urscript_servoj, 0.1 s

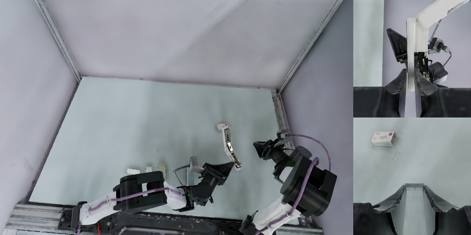R joints -34 105 33 43 -58 -12, 372 -388 65, 86 44 -25, 40 -89 -20, 24. L joints -76 138 72 67 -47 -89, 241 -238 113, 88 -48 1, -1 1 100, 9. Camera -84 -28 938, 54 2 -84, 7 -100 2
servoj([-0.5944, 1.8249, 0.5805, 0.7436, -1.0166, -0.2156]) # right
rq_move(186) # right
servoj([-1.3245, 2.4169, 1.2552, 1.1701, -0.8195, -1.5574]) # left
rq_move(229) # left

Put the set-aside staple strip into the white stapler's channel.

servoj([-0.5602, 1.6754, 0.5968, 0.4181, -0.8938, -0.0833]) # right
rq_move(255) # right
rq_move(255) # left
